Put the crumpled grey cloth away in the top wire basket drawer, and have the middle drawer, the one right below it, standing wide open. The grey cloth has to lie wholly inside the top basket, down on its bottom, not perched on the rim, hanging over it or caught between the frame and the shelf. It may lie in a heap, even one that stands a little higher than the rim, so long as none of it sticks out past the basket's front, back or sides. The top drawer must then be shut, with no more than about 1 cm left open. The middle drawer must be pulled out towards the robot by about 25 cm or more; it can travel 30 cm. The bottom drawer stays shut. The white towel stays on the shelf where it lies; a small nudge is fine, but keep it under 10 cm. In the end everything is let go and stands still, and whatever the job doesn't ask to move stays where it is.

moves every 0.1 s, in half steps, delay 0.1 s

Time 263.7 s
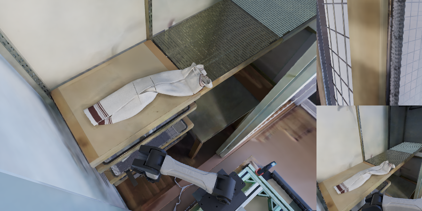C562 R483826329467582548453442567037

R638540317444500460500
R637538312442500461500
R645536298438500461500
R649532286432502460500
R649528286431502461500
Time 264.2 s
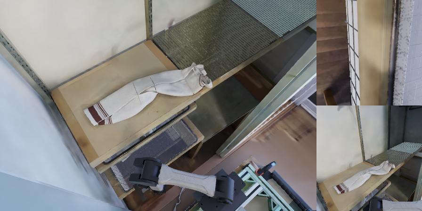C562 R500826305480591536446458573038

R644526289428504460500
R624522318433504464500
R605514351442506468500
R578510392455506477500
R558504423467508481500
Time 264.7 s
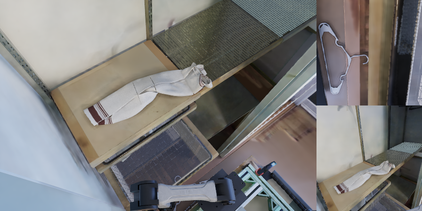C562 R516828281493599514441484579037

R541502446474506485500
R533500458479504489500
R529498463482502490507
R529500463482502490507
R527498464482502490500
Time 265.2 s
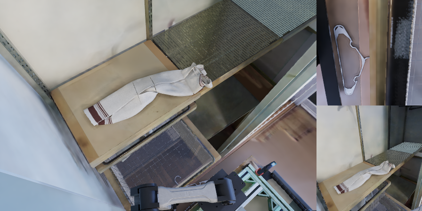C562 R519829277495600508442490581043

R523498469485500491500
R523498469486500492500
R521498473486500492500
R517464478489502493506
R510430486491502494506
